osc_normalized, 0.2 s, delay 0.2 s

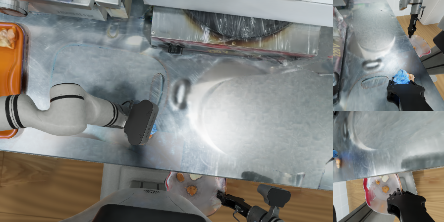R 10 -232 -61, 9 49 -87, -15 -86 -49, 4. L 223 42 34, -10 -39 -91, -97 25 0, 37. Camera 278 15 808, -2 -4 -100, 12 -99 4

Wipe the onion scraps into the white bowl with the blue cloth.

[0.000, 0.000, 0.000, 0.000, 0.000, 0.000, 1.00, -0.055, -0.144, 0.002, 0.003, 0.000, -0.146, 1.00]
